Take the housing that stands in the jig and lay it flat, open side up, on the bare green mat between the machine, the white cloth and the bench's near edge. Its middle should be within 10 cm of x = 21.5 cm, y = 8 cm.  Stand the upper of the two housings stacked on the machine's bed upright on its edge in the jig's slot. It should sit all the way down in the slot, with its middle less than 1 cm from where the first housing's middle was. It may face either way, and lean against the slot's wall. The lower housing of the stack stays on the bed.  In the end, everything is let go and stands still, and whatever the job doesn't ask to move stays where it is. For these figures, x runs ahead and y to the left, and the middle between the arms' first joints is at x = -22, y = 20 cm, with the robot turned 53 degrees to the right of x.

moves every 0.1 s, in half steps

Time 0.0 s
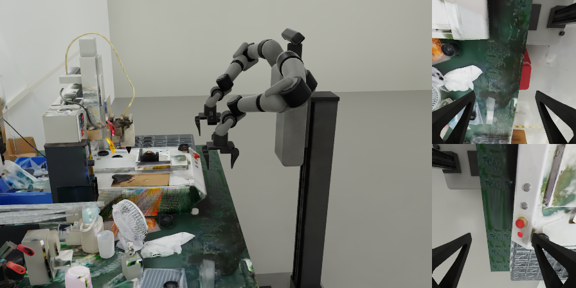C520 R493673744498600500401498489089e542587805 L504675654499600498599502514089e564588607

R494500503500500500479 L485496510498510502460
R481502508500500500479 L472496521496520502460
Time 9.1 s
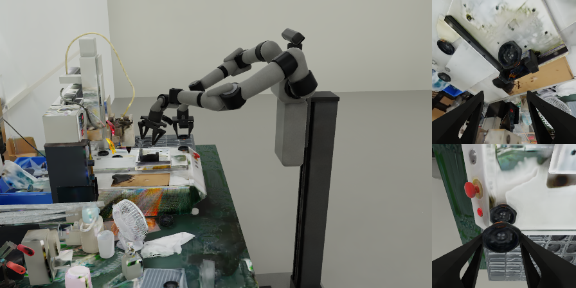C520 R461684768500600500401500489051e534594802 L428667706470595492581522445063e516604657

L514520520519446494500
L512520521519446494500
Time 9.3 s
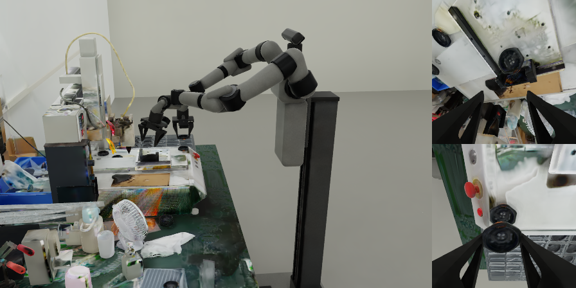C520 R461684768500600500401500489051e534594802 L428669708472596493590523463063e516607660

L510518519521444496500
L510518517521442496500
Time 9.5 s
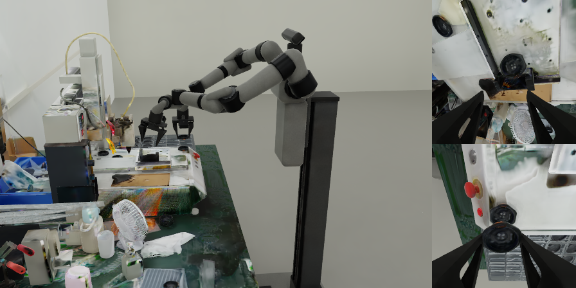C520 R461684768500600500401500489051e534594802 L429670708474596493595524479063e516608662

L510522517521444494500
L508520517521444496500
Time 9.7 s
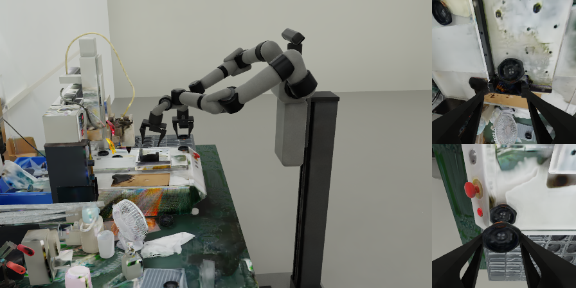C520 R461684768500600500401500489051e534594802 L430672709478597496597522506063e515610667

L504520517516454498500
L504520517512464497500
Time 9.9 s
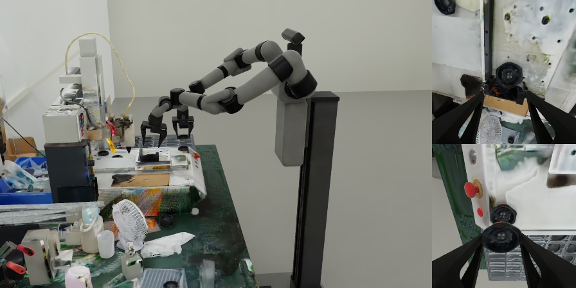C520 R461684768500600500401500489051e534594802 L430673710479598497596521520063e515611671

L501520510508474499500
L497520508504484502500
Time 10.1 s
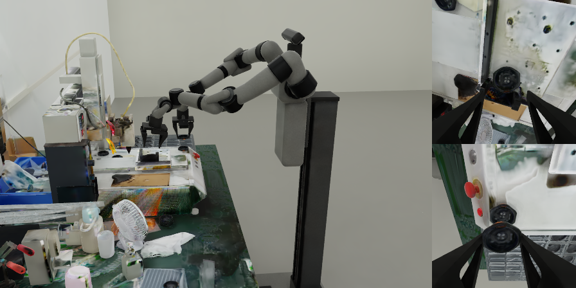C520 R461684768500600500401500489051e534594802 L430675712481598499593518531063e515612675

L496520502502492502500
L496518500
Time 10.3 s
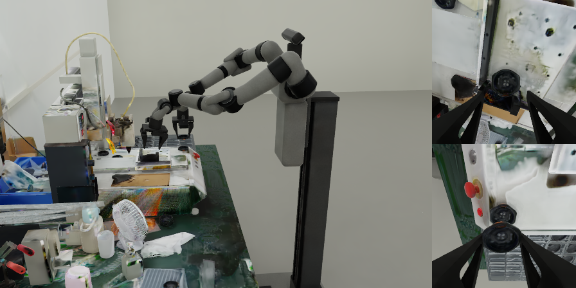C520 R461684768500600500401500489051e534594802 L430677712481598500593518533063e515613676

L496510498
L496504498
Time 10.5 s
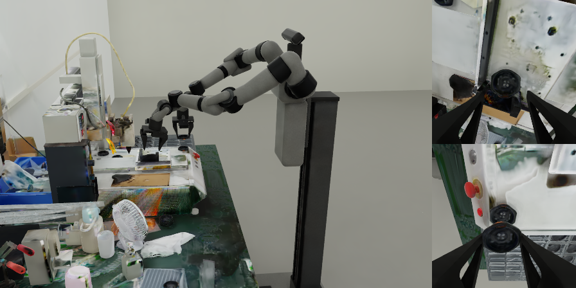C520 R461684768500600500401500489051e534594802 L430678712482598500592518534063e515613676

hold
hold
hold
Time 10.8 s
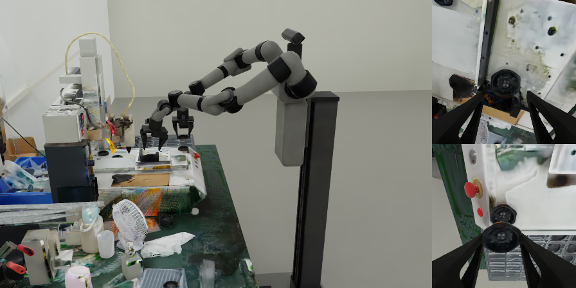C520 R461684768500600500401500489051e534594802 L430678712481598500592518534063e515613676

hold
hold
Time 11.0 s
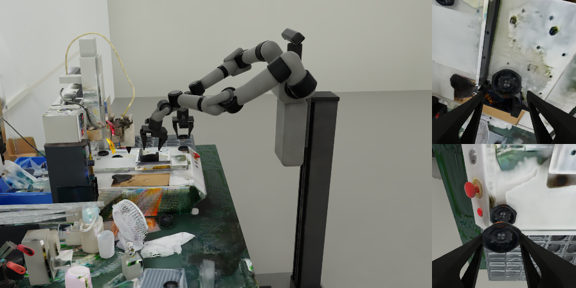C520 R461684768500600500401500489051e534594802 L430678711481598499592518534063e515613676

hold
hold
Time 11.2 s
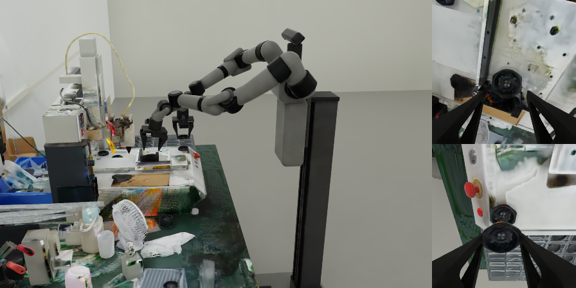C520 R461684768500600500401500489051e534594802 L430678711481598499592519534063e515613676

hold
L500514502
L500528502
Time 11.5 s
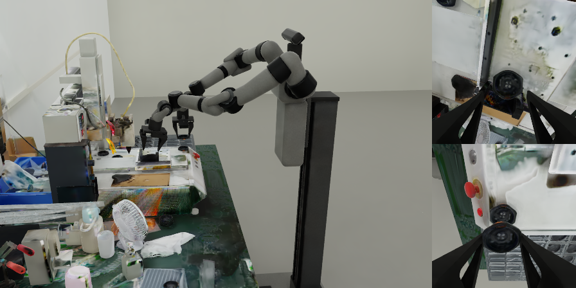C520 R461684768500600500401500489051e534594802 L430679712480598499592520533063e515613677

L502536502
L498538500
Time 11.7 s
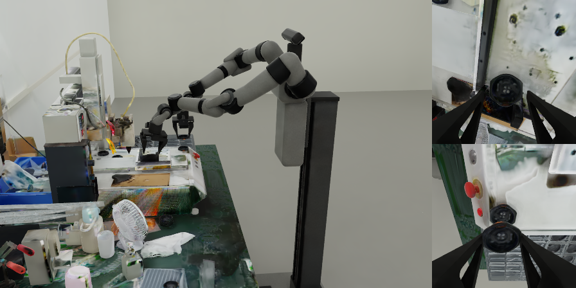C520 R461684768500600500401500489051e534594802 L429683711480598499592519533063e516614679

L498528502
L500522504
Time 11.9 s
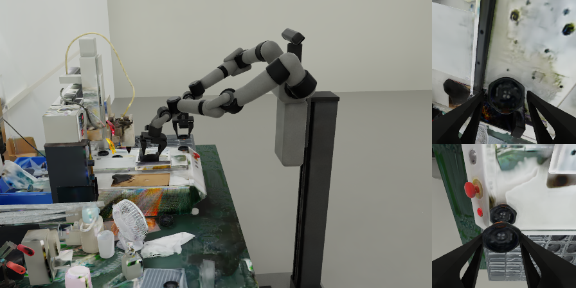C520 R461684768500600500401500489051e534594802 L429686712480598499592519533063e516615680

L500512504
L500508502
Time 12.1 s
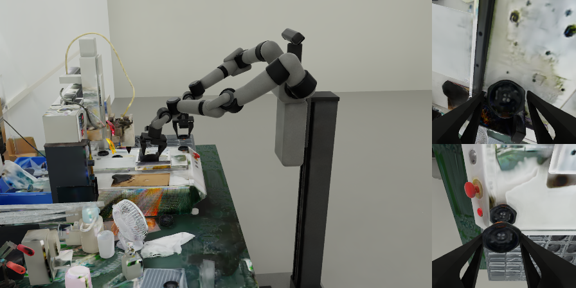C520 R461684768500600500401500489051e534594802 L429687712480598499592519533063e516614681

L500504502
hold
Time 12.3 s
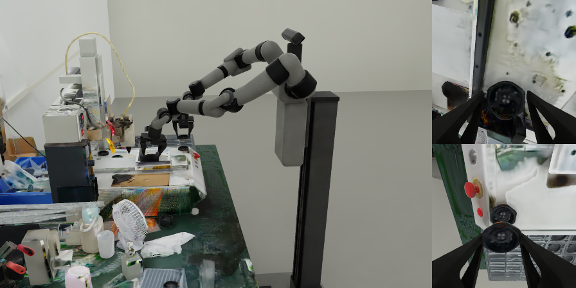C520 R461684768500600500401500489051e534594802 L429687712480598499592519533063e516614682

hold
hold
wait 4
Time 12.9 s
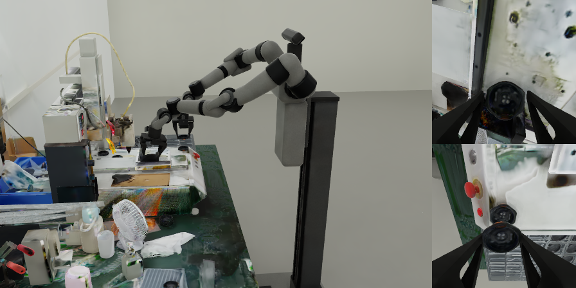C520 R461684768500600500401500489051e534594802 L429687712480598499592519534063e516614682

L500500498500500500480
L500500498500500500480
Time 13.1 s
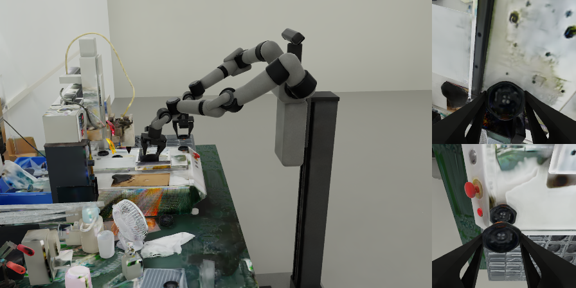C520 R461684768500600500401500489051e534594802 L429687712480598499592519534054e516614682

L500500500500500500489
L500500500500500500492
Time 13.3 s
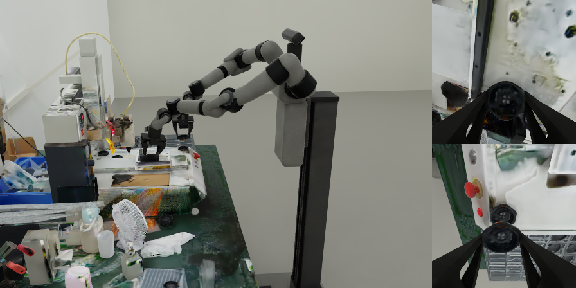C520 R461684768500600500401500489051e534594802 L429687712480598499592519534052e516614682

L500500502500500500492
L500500500500500500492
L502492500
L504486500
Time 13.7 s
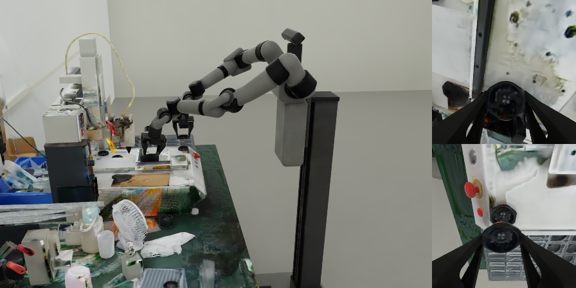C520 R461684768500600500401500489051e534594802 L429687712480598499592520533052e516614682

L506474503
L508466503
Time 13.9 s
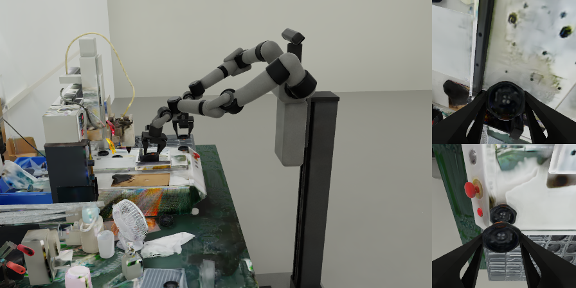C520 R461684768500600500401500489051e534594802 L429686712480598499592520533052e516615680

L508452505
L509448507
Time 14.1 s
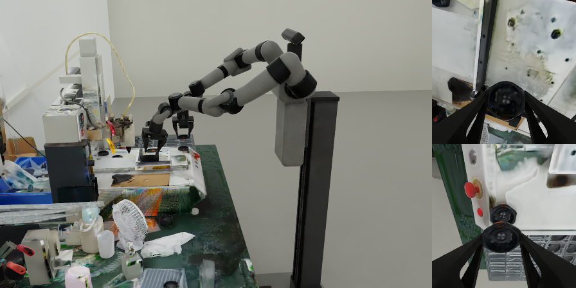C520 R461684768500600500401500489051e534594802 L430680713479598499592520533052e516614678

L510452505
L508456503
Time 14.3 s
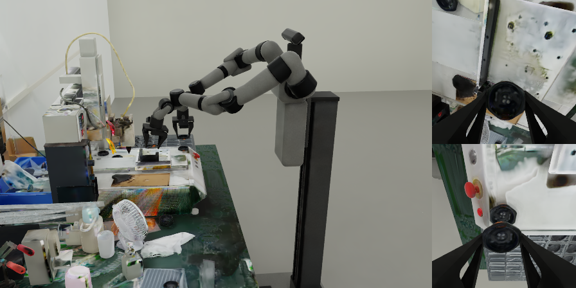C520 R461684768500600500401500489051e534594802 L431676713479598499592520533052e515612676

L506474501
L504488500
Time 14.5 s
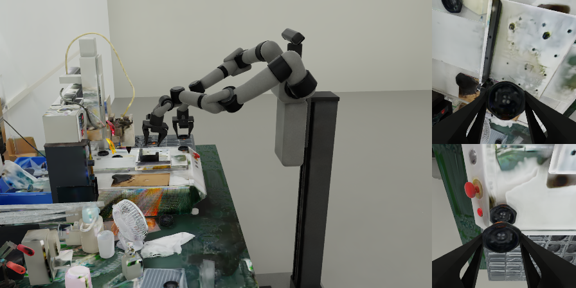C520 R461684768500600500401500489051e534594802 L431673713479598499592521533052e515612675

L506500501
L506500503
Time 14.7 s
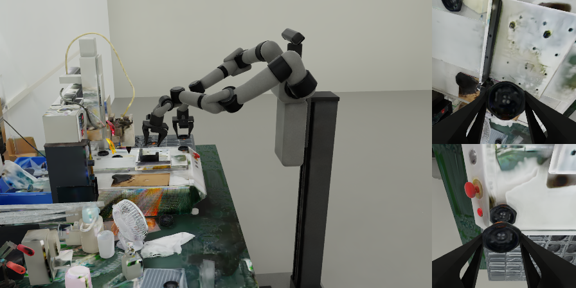C520 R461684768500600500401500489051e534594802 L431674713479598498592521533052e515612675

L506500505
L506498505
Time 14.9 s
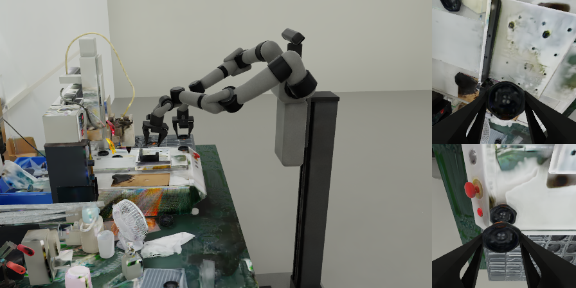C520 R461684768500600500401500489051e534594802 L431674713479598499592520534052e515612675

L504498504
hold
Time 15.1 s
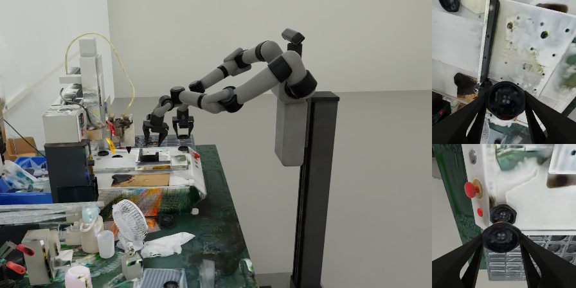C520 R461684768500600500401500489051e534594802 L431674713480598499592519533052e515612674

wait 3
L516500478
L533500455504502500490
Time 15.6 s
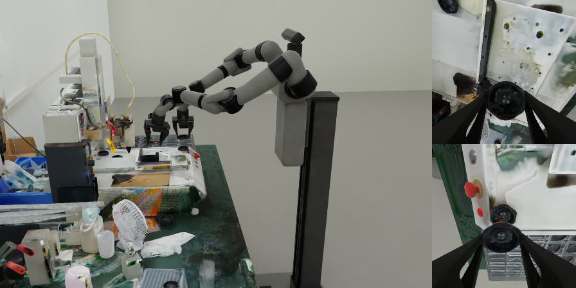C520 R461684768500600500401500489051e534594802 L433673714480598500592519533052e515612673

R495490489494500499490 L554502411508502501490
R490482479488500499490 L569508379508500499490
